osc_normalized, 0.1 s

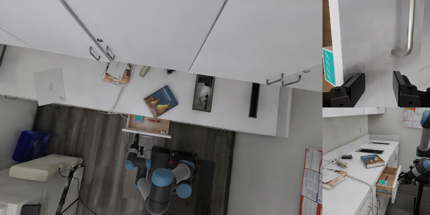R 331 428 -76, 72 -1 -69, -69 0 -72, 33. Camera 479 235 1349, 9 1 -100, 13 -99 0

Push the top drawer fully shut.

[0.037, 0.000, 0.001, 0.000, 0.000, 0.000, 0.21]
